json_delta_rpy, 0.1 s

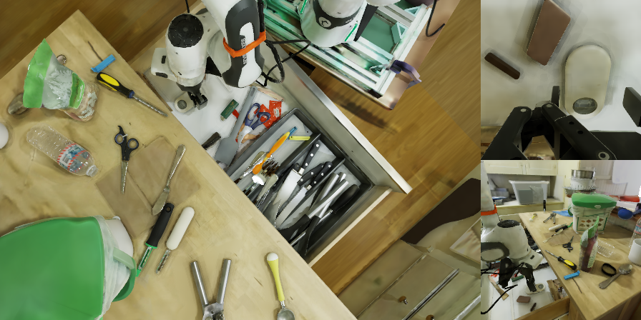R 383 -227 -153, 18 -5 -98, 38 93 3, 69. Camera 495 23 771, -3 -2 -100, -53 85 0

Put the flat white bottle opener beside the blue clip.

{"arm": {"position": {"x": 0.7, "y": -0.4, "z": -4.1}, "rotation": {"roll": 0.0, "pitch": 0.0, "yaw": 0.1}, "grip": 0.78}}
